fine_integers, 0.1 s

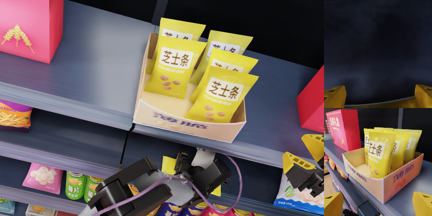R 280 -212 428, 65 76 -1, 76 -65 -1, 69. L 449 -103 43, 87 -7 -48, -7 -100 2, 68. Camera -174 155 984, 64 -10 -76, 13 -96 24
28024,-21240,42832,-17119,-7810,-16926,6881,44859,-10346,4317,26599,-756,15731,6807

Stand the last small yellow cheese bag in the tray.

28032,-21247,42805,-17130,-7795,-16920,6918,42167,-10204,8058,25251,-961,18309,6900
